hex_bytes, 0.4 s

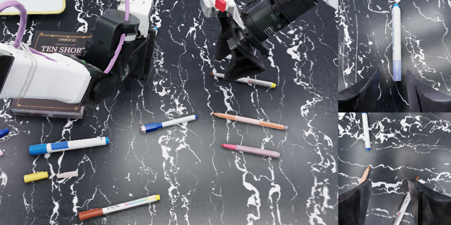R 105 607 495, -74 65 -17, -21 2 98, 49. L -62 661 561, 23 49 84, 96 3 -28, 36. Camera 701, 1 84 54, 100 -1 0

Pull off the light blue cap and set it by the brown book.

8077F480980D8038037057F57FC8097FF7F57F5960
